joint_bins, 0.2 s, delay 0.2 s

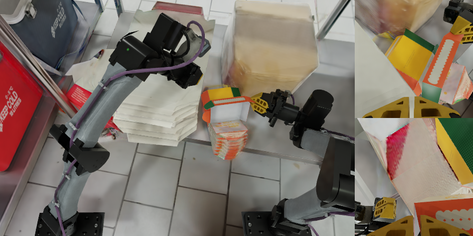R joints -15 95 37 44 -78 106, 360 -261 180, 45 89 -6, -47 19 -86, 1. L joints -41 134 157 -73 19 -2, 379 -73 287, 24 -64 -73, -76 -59 28, 0. Camera -34 -18 875, 43 0 -90, -1 -100 0

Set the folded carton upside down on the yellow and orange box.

128 127 127 128 128 128 0 128 128 128 128 128 128 0
